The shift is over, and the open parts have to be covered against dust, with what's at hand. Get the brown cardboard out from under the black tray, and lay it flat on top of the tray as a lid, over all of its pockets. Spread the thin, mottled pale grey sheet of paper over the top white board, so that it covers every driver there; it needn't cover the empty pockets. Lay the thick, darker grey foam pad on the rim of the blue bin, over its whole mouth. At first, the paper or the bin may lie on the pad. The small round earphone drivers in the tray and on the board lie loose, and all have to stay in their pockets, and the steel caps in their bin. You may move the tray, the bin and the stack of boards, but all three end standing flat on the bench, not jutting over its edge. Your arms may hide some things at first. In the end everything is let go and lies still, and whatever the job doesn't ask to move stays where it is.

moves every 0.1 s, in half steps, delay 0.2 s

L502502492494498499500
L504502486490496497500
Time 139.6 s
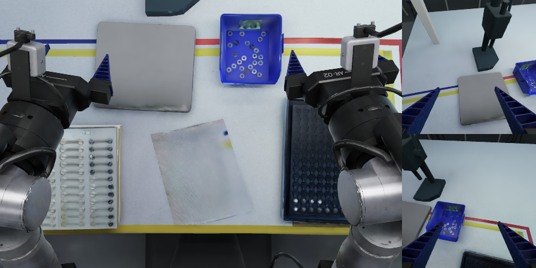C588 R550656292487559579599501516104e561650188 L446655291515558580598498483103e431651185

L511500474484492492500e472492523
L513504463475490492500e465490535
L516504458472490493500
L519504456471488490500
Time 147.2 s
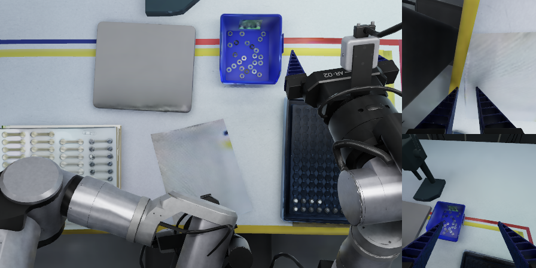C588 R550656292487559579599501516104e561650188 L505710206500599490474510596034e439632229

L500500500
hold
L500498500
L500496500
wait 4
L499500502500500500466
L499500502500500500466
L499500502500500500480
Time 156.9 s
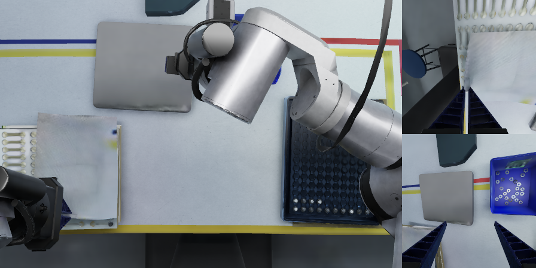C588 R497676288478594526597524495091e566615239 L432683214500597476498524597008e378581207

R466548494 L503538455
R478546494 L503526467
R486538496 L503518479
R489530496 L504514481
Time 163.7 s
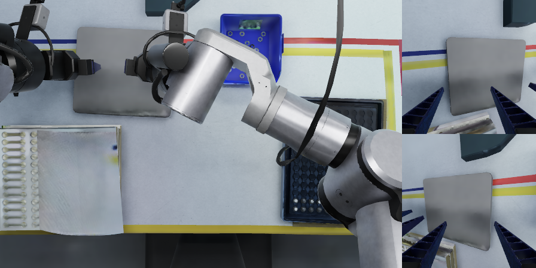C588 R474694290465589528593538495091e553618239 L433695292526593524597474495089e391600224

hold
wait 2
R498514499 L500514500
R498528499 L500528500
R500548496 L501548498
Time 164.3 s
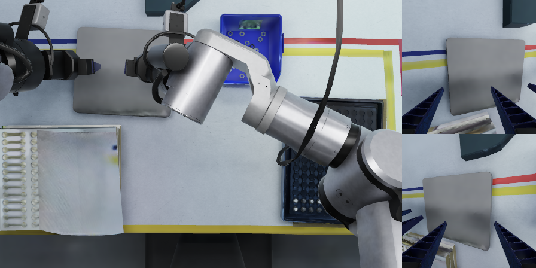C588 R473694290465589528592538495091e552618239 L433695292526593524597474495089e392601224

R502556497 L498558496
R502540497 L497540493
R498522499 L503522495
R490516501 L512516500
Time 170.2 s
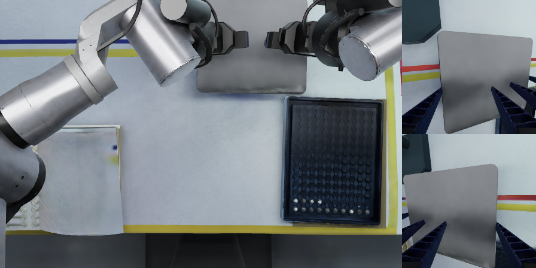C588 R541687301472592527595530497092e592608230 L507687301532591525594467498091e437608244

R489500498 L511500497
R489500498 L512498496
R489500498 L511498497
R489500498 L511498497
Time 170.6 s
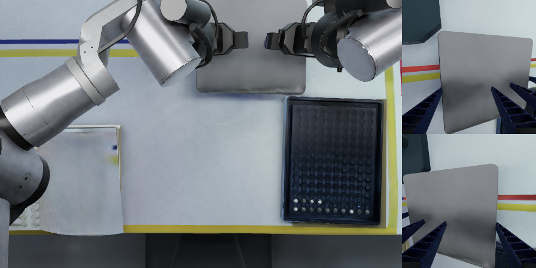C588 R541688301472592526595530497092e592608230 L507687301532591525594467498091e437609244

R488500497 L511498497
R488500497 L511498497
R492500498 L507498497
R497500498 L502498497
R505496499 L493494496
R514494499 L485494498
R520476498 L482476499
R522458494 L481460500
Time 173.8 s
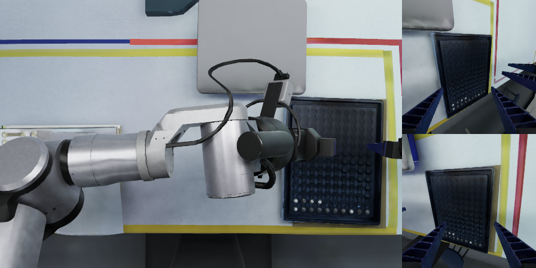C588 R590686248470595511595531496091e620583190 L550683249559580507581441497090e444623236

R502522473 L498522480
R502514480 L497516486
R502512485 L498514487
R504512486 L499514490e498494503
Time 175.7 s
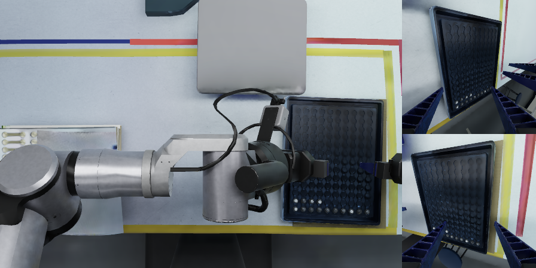C588 R590693240470595511595531496091e621583187 L550690241559581506581441497090e444626234

hold
hold
hold
R500516500 L500514500
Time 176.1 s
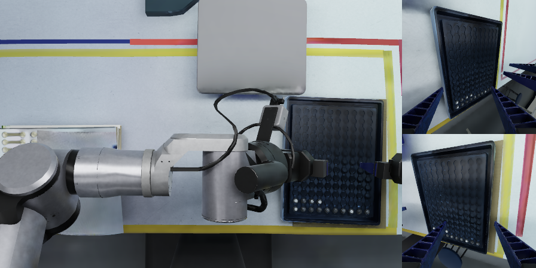C588 R590693240470595511595531496091e621584187 L550690241559581506581441497090e444626234

R500530500 L500528500
R499544502 L500548500
R500552504 L502556501
R498534503 L498540499
R492516505 L505522499
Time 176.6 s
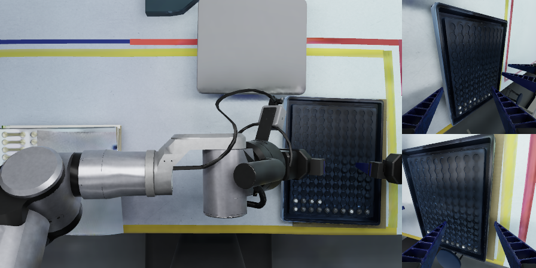C588 R590702239470595510595531496091e620590187 L551698241559580506581441496090e445628232

R489514507 L514514499
R482508503 L517508499
R481500505 L517502499
R483492506 L515492498
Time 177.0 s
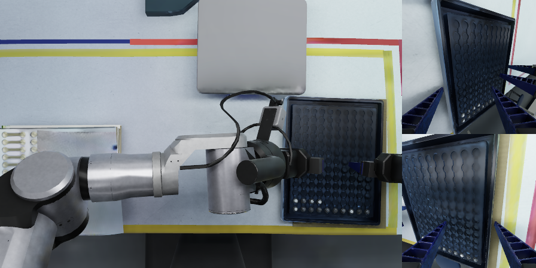C588 R589705239470595510595530495091e620594187 L552702241559581506581441497090e447629231

R485490505 L513488498e512484512
R485480505 L513476498e507480516
R485470505 L513466498
R484472507 L510466494
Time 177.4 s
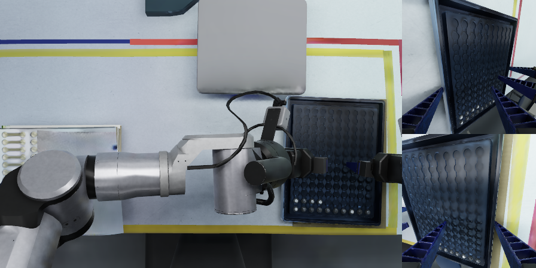C588 R588704239472595510596529496091e620593187 L554701242557582507582443497090e449628232

R485478505 L510470494
R485486502 L510478494
R486492503 L512486496
R486496503 L512490496
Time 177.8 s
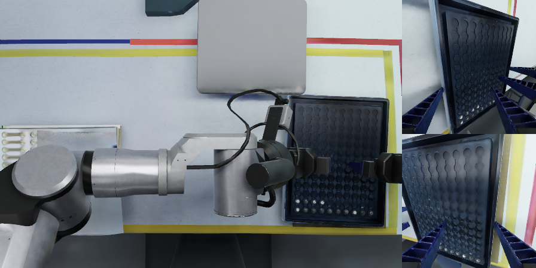C588 R588700239472595510596529496091e620590187 L553697242557582507582443497090e449626234

R485496505 L512490496
R485496505 L512488496
R486496503 L512488496
R486496503 L512490496
R486496503 L512490496
R474498505 L499492495
R460500504 L487494495500502500500
R435500503 L464498495500500504500
R419498503 L447498492499500506500
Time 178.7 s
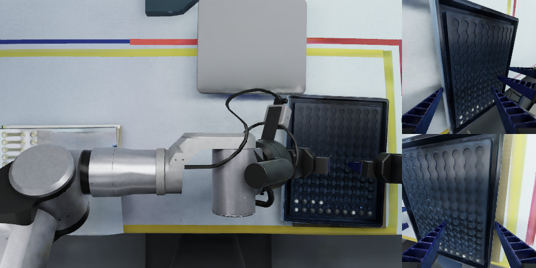C588 R586700239472595510596529495091e620591188 L551697242557582507582443497090e446625234

R424496503500496504500 L453500493500502504500
R426494503500496504500 L454498491500502504500
R419494503 L446496489500502507500
R413494502 L441498490500502507500
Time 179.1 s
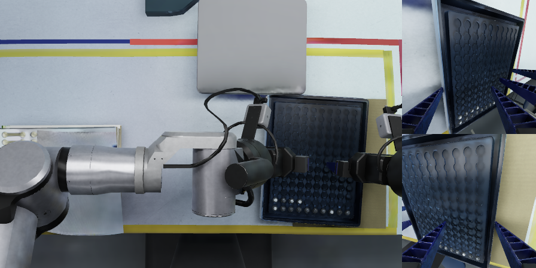C588 R573701239472596509596529495091e619596190 L539698242552585507586448497090e438624235

R413494502 L442498491500502507500
R412492503 L440498492500502507500
R416492501 L442496491499502506500e457498490
R415492503e476554513 L442498491499500506500e456500488
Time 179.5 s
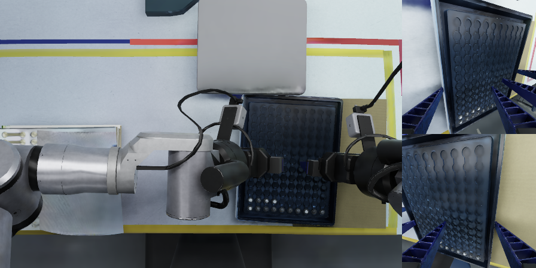C588 R559701239472596509596529495091e616603193 L525699242545589508589455496090e429622235

R414494500e472558516 L442498491499500506500
R415492503 L443496494500502507500
R415492503 L442498491500502507500
R416492501 L444498492500502507500
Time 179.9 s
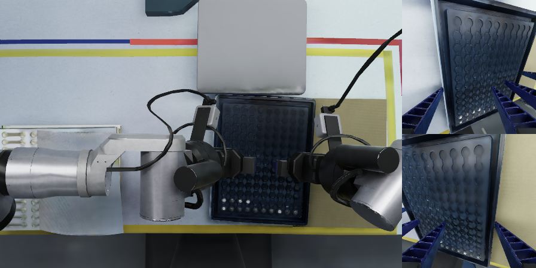C588 R544701239472595509596529495091e611613197 L511700242539592508592462497090e420620234

R420492501 L450498491499502506500
R446492500 L475496492e476502486
R453494500 L481500493500500500500e481508484
R454498503 L481502493500500500500
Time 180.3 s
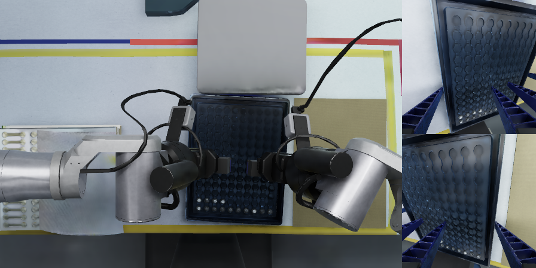C588 R532701239472595509596529496091e605621201 L499701241533594507595468496090e413617232

R452500502 L480502495
R461500502 L490500494500502500500
R474496501 L500498493
R480500502e489514496 L507502492
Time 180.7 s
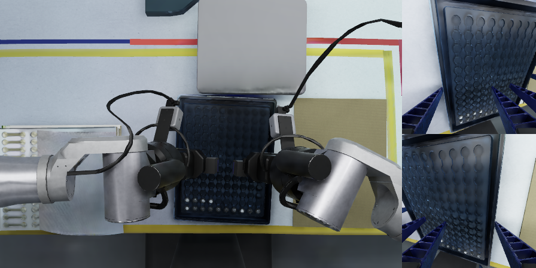C588 R526702239472595509596529496091e601625203 L493702241530595508595470497091e409618230

R482506503e490514494 L508506495
R483506501 L509506496
R483506501 L511506497
R483504501 L511504497
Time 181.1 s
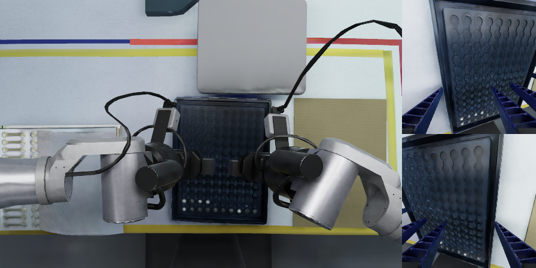C588 R525704239472595509596529496091e599627203 L492704241530595508595470497091e409618229

R486504501 L512504496
R486504501 L514506497
R487502499 L514502497
R486498501 L512498496
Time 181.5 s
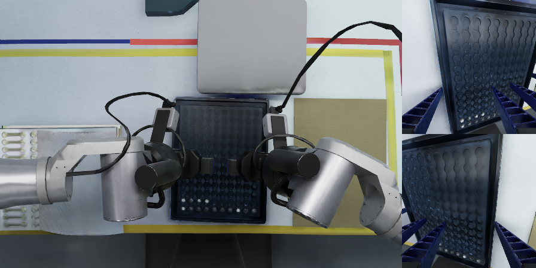C588 R524706239472595510596529496091e598628203 L491706241530595508596471497091e409618229

R486496501 L512496496
R486496501 L514496497
R487494499 L512496496
R487494499 L512496496
R486494501 L514496497
R486496501 L512496496
R491496499 L509496496
R496496500 L505496496
R503490499 L496492495
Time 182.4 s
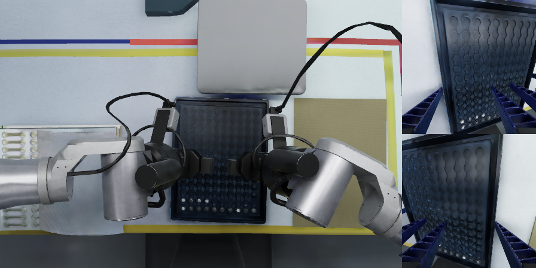C588 R524706239472595510596529496091e599628202 L491706241530595508595470497091e408618229

R512486500 L488488497
R520466502 L488468497
R521448501 L494450499
R537450504 L525448501501500494500
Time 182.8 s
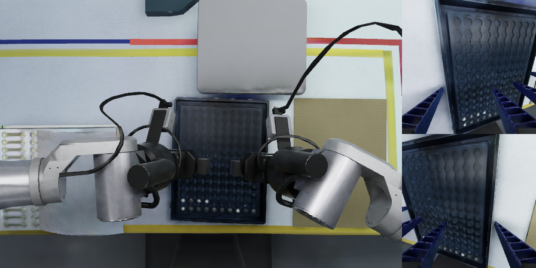C588 R527703239470595509595530496091e602625201 L489703240531595507595469497090e407617229

R554460504 L551458500502500492500
R540476503 L541474497501500494500
R541490501503500502500 L545488499501500491500e522522502
R558498500 L561498499501500491500e533534499
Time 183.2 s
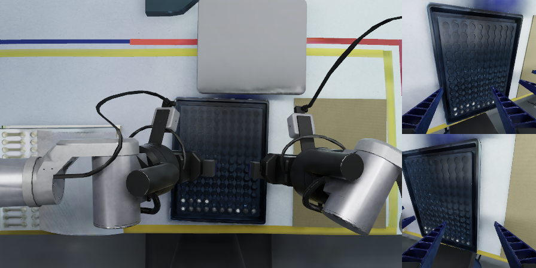C588 R536696239470595510595530496091e609616198 L496695240535593508594465497090e408616230

R573502502e532460458 L575500496500498488500
R543502502e515482474 L542500500500498493500
R543502502503502499500 L542500500500498493500
R559500503 L561500499501498491500
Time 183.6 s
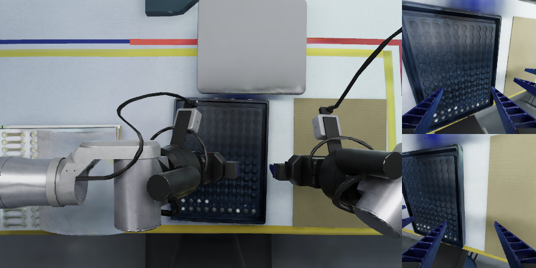C588 R547696239470595510595531497091e614609193 L507694240541591509591459497090e415621231

R575504503 L578498495502500489500
R545502503 L542500500501500494500
R547502503 L543500498500498493500e526522492
R559500503503500502500 L560502501501498491500e538528490
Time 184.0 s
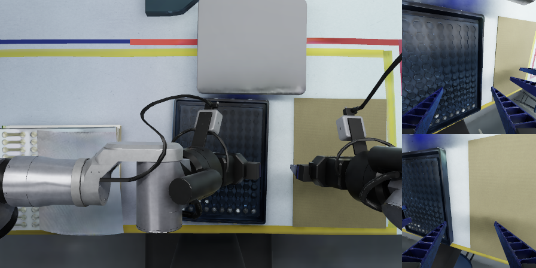C588 R558696238470595511595531497091e618602188 L519694240546588509589454497090e422625231

R579504505 L575500496500498488500
R547502503 L543500502500498493500
R547502503 L543500498500498493500
R559502503503502499500 L561500499501498491500
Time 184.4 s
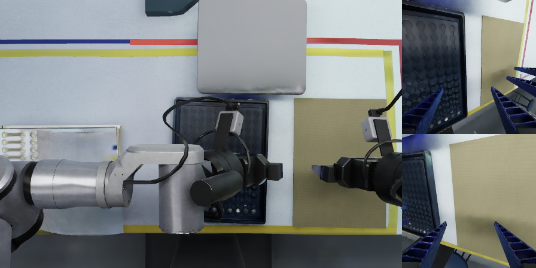C588 R569697238469594512595531498091e620595185 L530694240551585510586449498090e430629230

R577504504 L576498494500500488500
R546500502e502494485 L542502500501500494500
R542500504e501498487 L535502500501500494500e524512491
R540500503 L541502501501498494500
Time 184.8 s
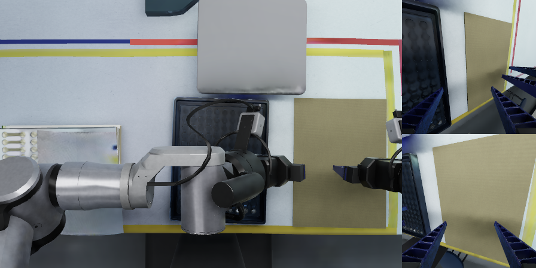C588 R581697238470594513595531498091e620591183 L542694239557582511582443498090e437632228

R546502504 L544500496500498493500
R536500505503500499500 L535500500
R530500504 L528500500500500496500
R521500503 L521498501
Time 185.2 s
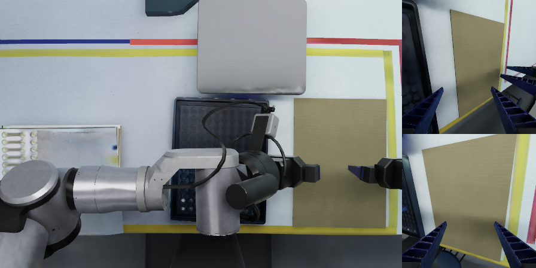C588 R588698238469594513595531499091e621591182 L550695239559580512580440499090e442633227

R517500503 L515500502
R516498505 L516500500501500498500
R514498504 L514498499e507488511
R512500503 L513498498499500497500e506488513
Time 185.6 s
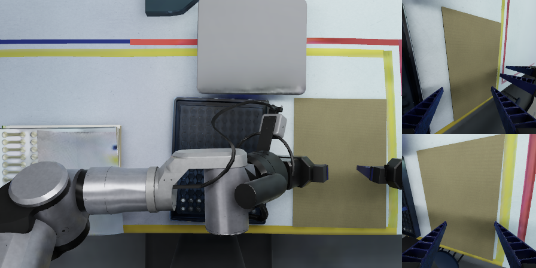C588 R592698238470594514595531499091e621590181 L553694239561578512579439498090e445633227

R513500501 L512500500
R513498501 L512502500501498498500
R510498503 L510498499
R505498503 L504500498e502492508
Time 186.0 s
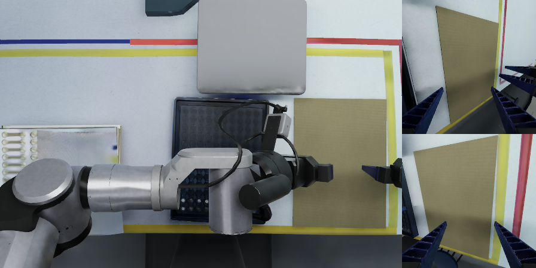C588 R594698238470594514595531499091e621590181 L556694240562577513578438499090e446632228

R501498503 Le499490509
R500498504
R500498504
R500498504
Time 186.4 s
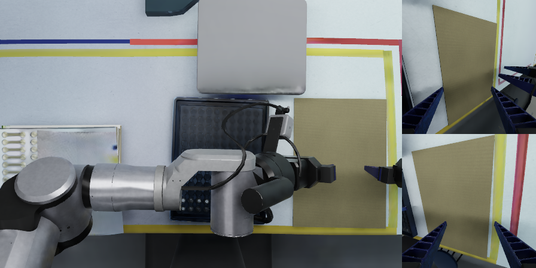C588 R595698238470594514595531498091e621590181 L556694239562577513578437499090e447632229

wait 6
R500510500 L500510500
R499518502 L500520500
R499526497 L501526498
R501526498 L502524497
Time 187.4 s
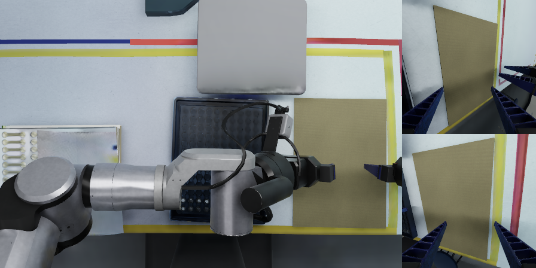C588 R595700239470594514595531498091e620592181 L556696240562577513578437499090e447632228

R501522498 L501522498
R501518498 L501518498
R499512497 L501512498
R500512496 L501510498e503494507
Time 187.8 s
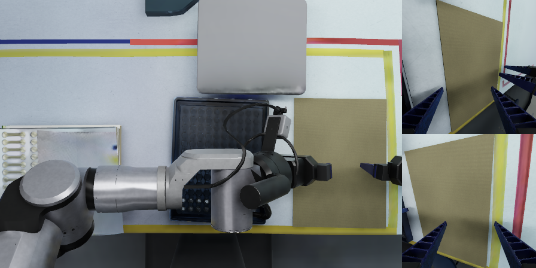C588 R595704239470594514595531498091e620596181 L556700240562577513578437499090e448633228

R501512498 L501512498e502492508
R499514497 L500512500
R499510497 L500510500
R500508496 L501506498
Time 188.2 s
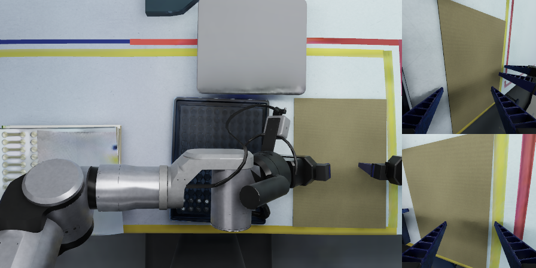C588 R595706239470594514595531498091e619598181 L556703239562577513578437499090e448632228

R502506497 L501506498
R499504497 L502504497
hold
R499502497
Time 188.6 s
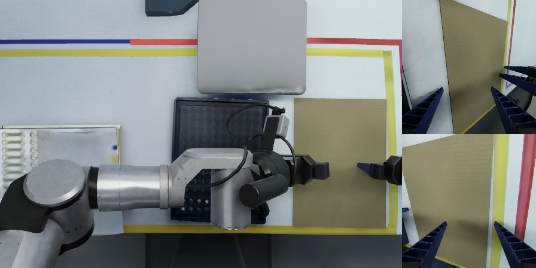C588 R595707239470594514595531498090e619599181 L557703240562577513578437499090e449632228

R499502497
R499502497
R499502497
R499502497
R499502497
R498502496 L501500498
R495502497 L503500499
R490500497 L507498500
R486500496 L511498502
R486500496 L511498502
R488500497 L510498503
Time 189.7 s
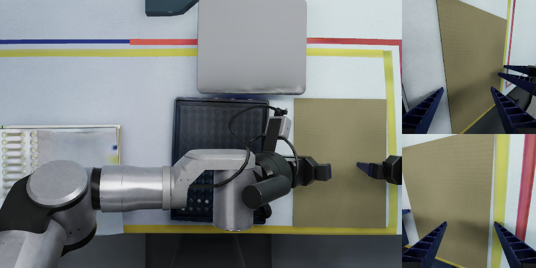C588 R594707239470594514595531498090e619599181 L558704239562577513578437499089e450632227

R489498498 L508496502
R491498499 L506494501
R491494499 L508488502e505484515
R488492500 L511484502e507482516
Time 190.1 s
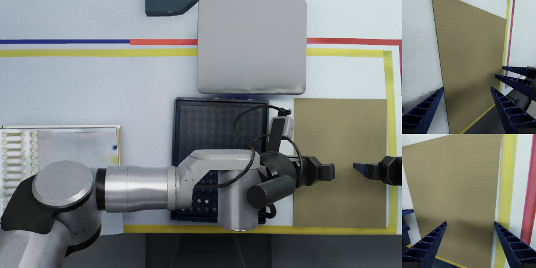C588 R592707239470594514595530498090e619599181 L559704239562577513578438499089e452632228

R487484502 L512476503
R486478501 L513472498
R488476500 L513468498
R487478499 L513470498
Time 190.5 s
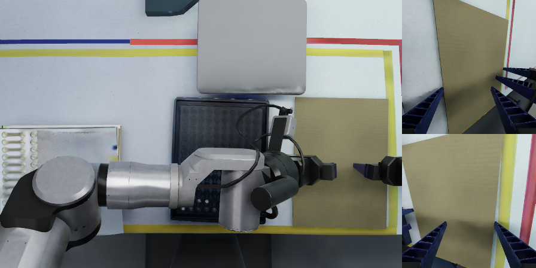C588 R592704239471595514596529498091e620597182 L559702239561578513579439499090e452630230

R488486500 L513478498
R487494499 L513484498
R487498499 L511486497
R487498499 L511486497
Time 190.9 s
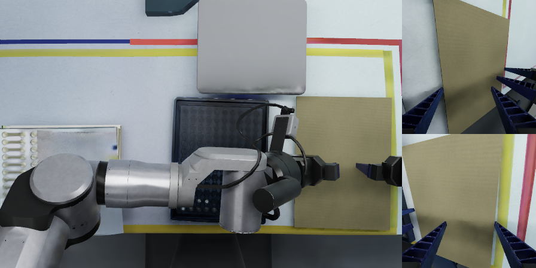C588 R592702239471595514596529498091e620594182 L559700240561578513579439499090e452629230

R488496500 L511486497
R488498500 L511486497
R488498500 L511486497
R488498500 L513486498
R484490500 L508478498
R479484499 L505470499
R456482499 L485468498500500500500
R436482499 L464468497501502503500
R421488499 L450478498501502505500
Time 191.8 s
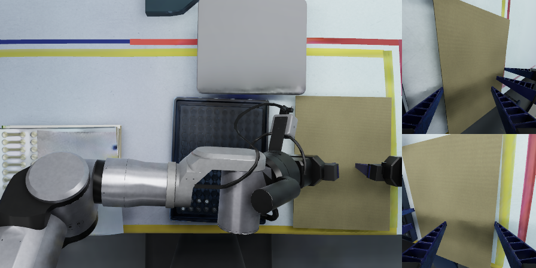C588 R589700239471595514596529497091e620593182 L557697240560579513580440500090e449628232

R416492501 L445486498500502507500
R421496499 L453490497500502504500
R421496499 L452492499500502504500
R417496499 L446492496500502507500
